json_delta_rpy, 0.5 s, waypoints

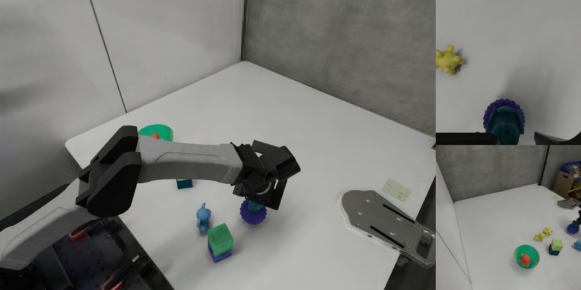R 534 -220 133, 56 21 -80, 34 -94 0, 74. Camera 172 -414 721, 52 51 -69, 70 -71 0

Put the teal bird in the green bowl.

{"arm": {"position": {"x": 0.9, "y": -0.7, "z": 0.3}, "rotation": {"roll": -0.2, "pitch": -0.3, "yaw": -0.1}, "grip": 0.23}}
